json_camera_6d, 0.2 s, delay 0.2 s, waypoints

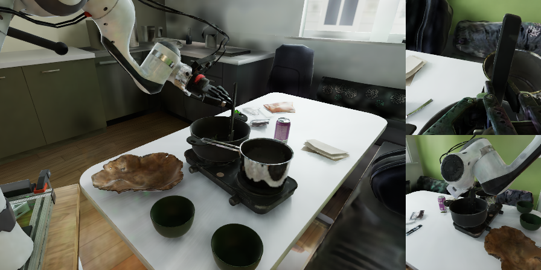R 100 -108 874, 83 53 -18, -44 43 -79, 21. Camera 567, 0 -89 -45
{"arm": {"position": [0.100, -0.108, 0.874], "rotation": [0.339, -0.734, -0.589, -0.444, 0.427, -0.787], "gripper": 0.021}}

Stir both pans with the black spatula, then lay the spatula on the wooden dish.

{"arm": {"position": [0.061, -0.142, 0.939], "rotation": [0.347, -0.741, -0.575, -0.432, 0.417, -0.799], "gripper": 0.000}}
